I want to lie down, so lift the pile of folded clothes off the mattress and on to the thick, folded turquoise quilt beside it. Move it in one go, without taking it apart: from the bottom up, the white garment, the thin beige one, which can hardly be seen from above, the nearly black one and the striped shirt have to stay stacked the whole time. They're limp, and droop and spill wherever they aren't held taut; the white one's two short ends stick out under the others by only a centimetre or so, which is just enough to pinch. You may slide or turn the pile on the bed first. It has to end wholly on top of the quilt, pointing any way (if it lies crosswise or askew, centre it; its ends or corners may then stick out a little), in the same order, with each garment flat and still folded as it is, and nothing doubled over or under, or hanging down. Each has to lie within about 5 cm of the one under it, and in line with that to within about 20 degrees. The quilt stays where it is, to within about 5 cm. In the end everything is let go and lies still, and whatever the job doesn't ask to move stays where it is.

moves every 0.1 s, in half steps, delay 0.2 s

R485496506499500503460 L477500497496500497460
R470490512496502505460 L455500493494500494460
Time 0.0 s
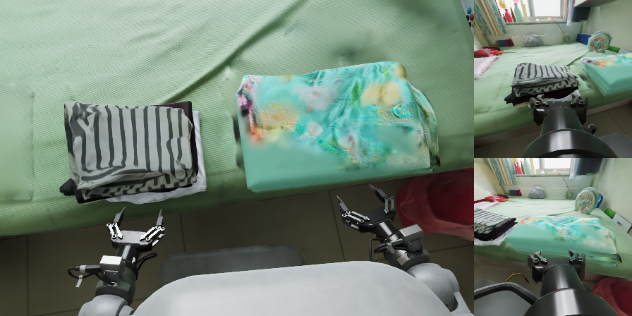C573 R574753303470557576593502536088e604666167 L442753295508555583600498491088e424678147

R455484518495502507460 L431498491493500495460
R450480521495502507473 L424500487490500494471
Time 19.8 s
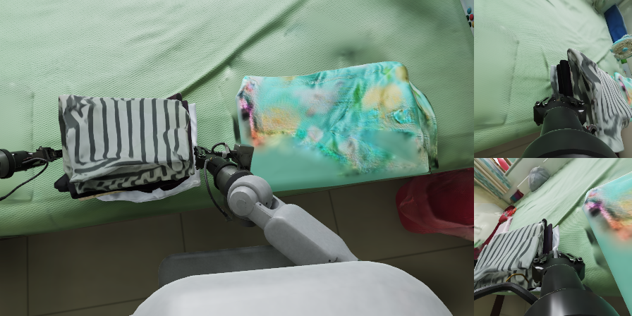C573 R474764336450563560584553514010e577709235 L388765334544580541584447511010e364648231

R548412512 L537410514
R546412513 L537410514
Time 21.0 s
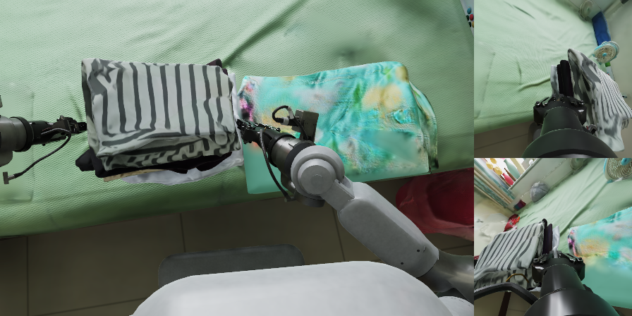C573 R504726340449562559583554514009e607692239 L418727338544580541584448511010e361632226

R578490516e562434493 L568486515
R579494515e565424494 L571492516
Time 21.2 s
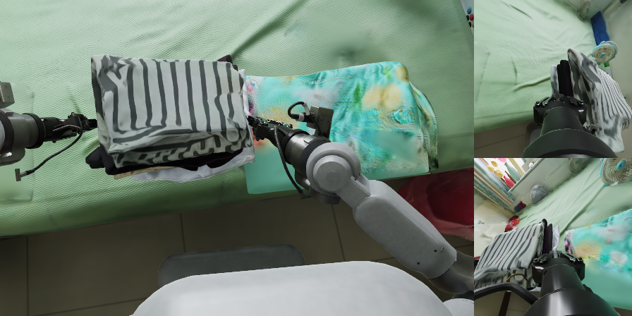C573 R509724340449562560583554514009e611688238 L424726339544580541584447511010e361632227

R580500517 L571492516
R579502515 L569492517e510498543
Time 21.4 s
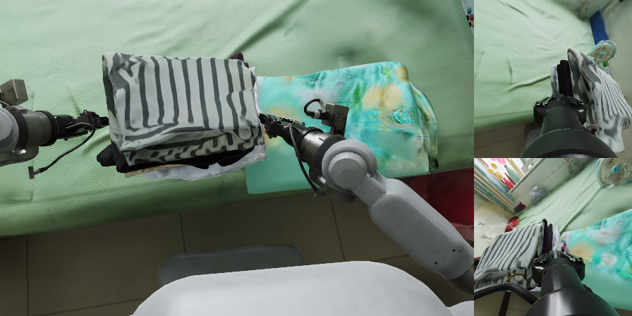C573 R518723342449562560583554514009e618680236 L432725340544580541584447511010e362633231

R582500516 L571494516e512498546
R581502514 L570496514
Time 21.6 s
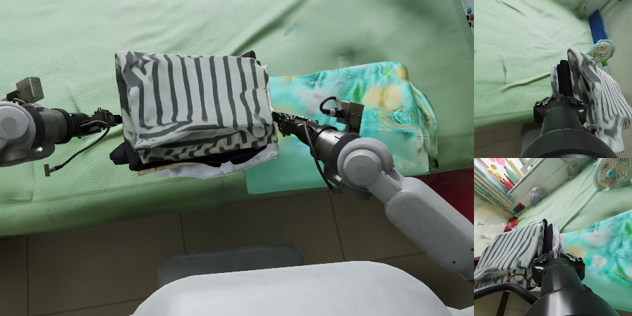C573 R525723343449562560583554514009e623673234 L439724341544580541584447511010e363633235

R581502514e538428490 L570498511
R584502515e535422492 L573496512
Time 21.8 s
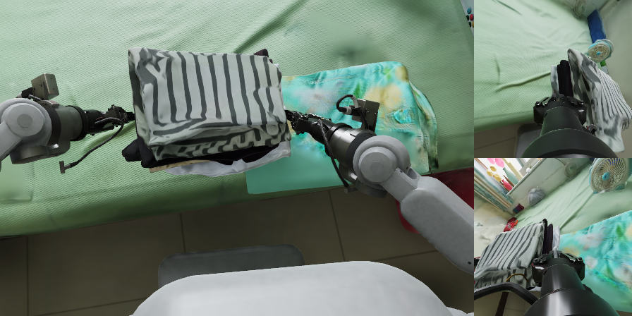C573 R532723343449562560583554515009e626667233 L446724342544580541584447511010e364634240

R583502518 L573494512
R582504516 L571494513
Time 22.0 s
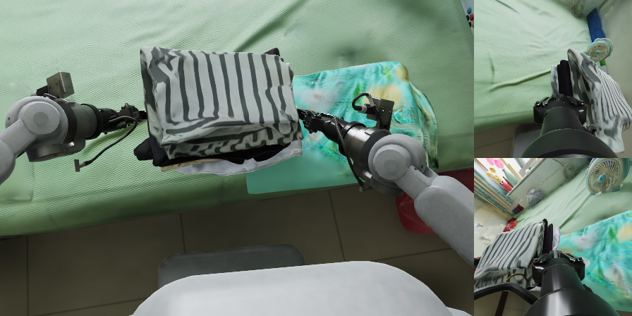C573 R539722344449562560583554515009e630660231 L453724343544580541584448511010e365635244

R585500517 L574494514
R585500517 L574492514
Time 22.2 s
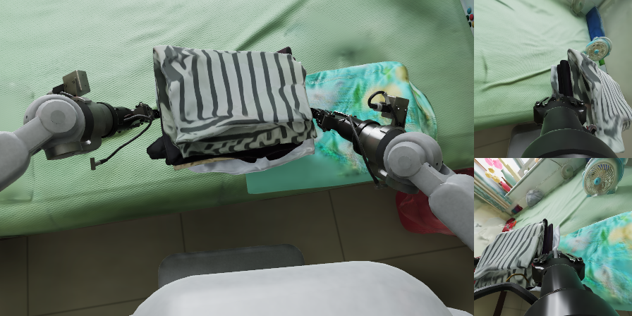C573 R544723345449562559583554515009e632655231 L458724344544580541585448511010e367635248

R585502517 L572494515
R586502519 L574494514e532530549
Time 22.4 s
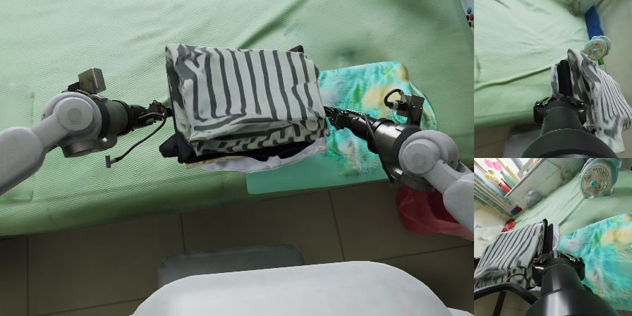C573 R553722346449562559583554515009e634647230 L467724345544580541585448511010e370637254

R585502517 L572494515e532534546
R586500519 L574494514
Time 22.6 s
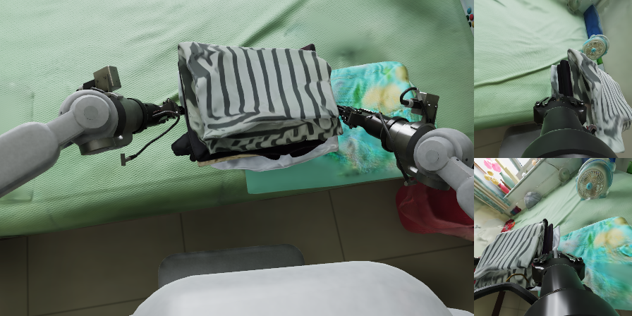C573 R560722347449562559583554515009e636640230 L474724346544580541585448511010e373639259

R588500518 L574496514
R586500519 L572494515
